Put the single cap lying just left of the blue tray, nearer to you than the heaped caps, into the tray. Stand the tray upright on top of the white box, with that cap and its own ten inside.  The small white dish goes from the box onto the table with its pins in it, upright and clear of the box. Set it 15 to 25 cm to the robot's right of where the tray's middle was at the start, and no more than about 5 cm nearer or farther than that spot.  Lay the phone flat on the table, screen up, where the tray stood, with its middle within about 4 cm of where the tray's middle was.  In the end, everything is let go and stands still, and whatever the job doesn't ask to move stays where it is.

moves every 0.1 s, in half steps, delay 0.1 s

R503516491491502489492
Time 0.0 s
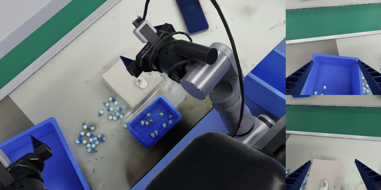C577 R490724341435559549561502579104e570719273 L415724266454558567581497558103e480720181

R507530481484502479493
R505540474477502472485e482484565
R509550470472502465488e479476580
R508554469471500461483
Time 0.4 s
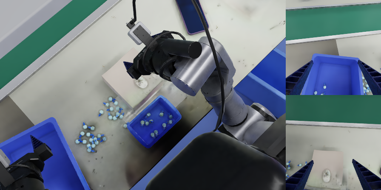C577 R493733336451578538564502577086e567715285 L415724266454558567581497558103e480720181

R506554467469502463488
R509552467469504463483
R522558474472502457488e494416610
R516556471472502460483
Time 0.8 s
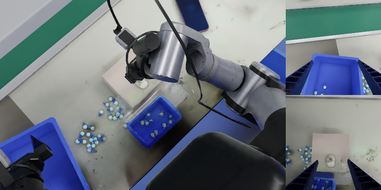C577 R494745328475595518566503575064e565703305 L415724266454558567581497558103e480720181

R513554471474502461488
R511544474477502467487e450460527
R510534484481504474492
R507518496491502486500
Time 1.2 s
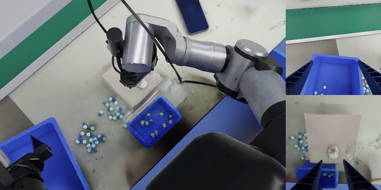C577 R497754323498600501568500573046e557695313 L415724266454558567581497558103e480720181

R501506496
hold
hold
R499518501500492500500
R497536503500482500500
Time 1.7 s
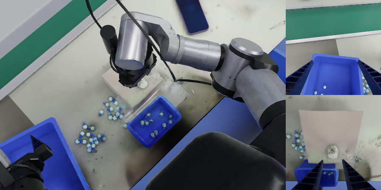C577 R497755322500600500567500574046e555694313 L415724266454558567581497558103e480720181

R501538501499488499500
R503530500e507484515
R500522500e509478520
R503516506
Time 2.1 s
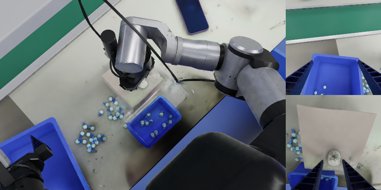C577 R496762323500600500562500579046e555693314 L415724266454558567581497558103e480720181

R501510501500500500495
R501504501500502500495
R501502501500502500495e505482515
R503502500500500500495e505476518
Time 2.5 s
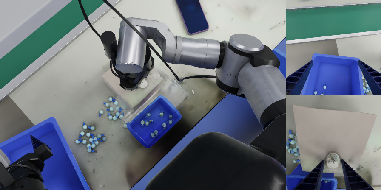C577 R496763323500600499562501578041e555692315 L415724266454558567581497558103e480720181

R504504501501498499495
R501504499500500500495
R501504499500500500495
R503504500500500500495e503488508
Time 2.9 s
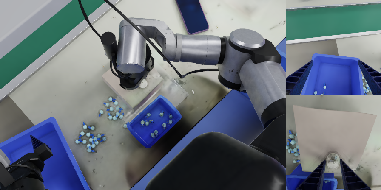C577 R496763323500600500562500579034e556689317 L415724266454558567581497558103e480720181

R503504500500500500495e503488508
R503504500500500500495
R503504497500502500495
R503504497500502500495
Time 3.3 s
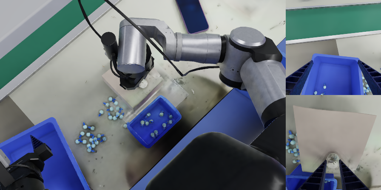C577 R496763323500600500562500579030e556688317 L415724266454558567581497558103e480720181

R503504500499500499495
R503504500499500499508
R503504500
R504504498
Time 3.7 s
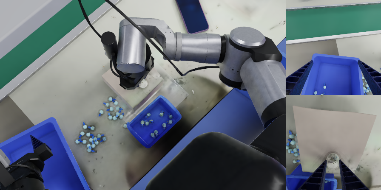C577 R496763323500600500562500579030e556688317 L415724266454558567581497558103e480720181

R504504498
R504504498
R504504498
R504490498
R504478498
R500470500
R496468502e502466521
